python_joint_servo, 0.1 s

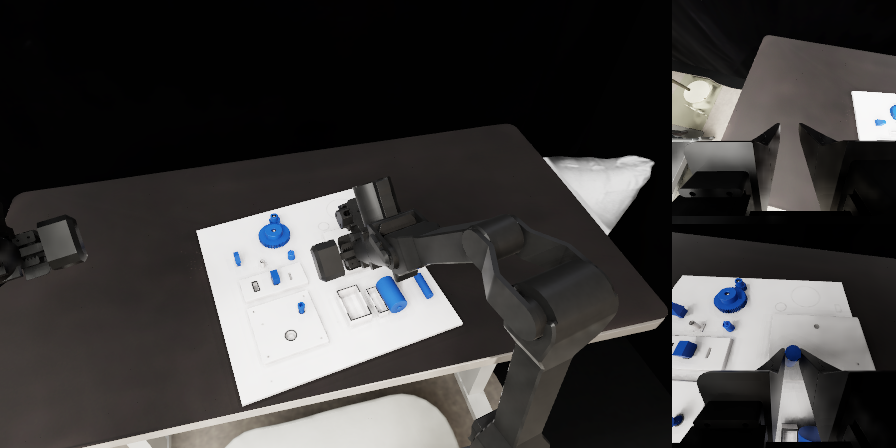R joints 11 98 49 3 0 0, 423 -166 55, 69 13 -72, 19 -98 0, 12. L joints 10 82 74 -45 -1 -2, 370 318 201, 58 12 -81, 21 -98 1, 22. Camera -122 -4 708, 67 -16 -72, -23 -97 0
right.servo_j([0.201, 1.715, 0.855, 0.061, 0.009, 0.007])
right.gripper.move(0.012)
left.servo_j([0.176, 1.436, 1.285, -0.790, -0.016, -0.037])
left.gripper.move(0.022)

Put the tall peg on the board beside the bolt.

right.servo_j([0.200, 1.684, 0.878, 0.010, 0.008, 0.006])
right.gripper.move(0.006)
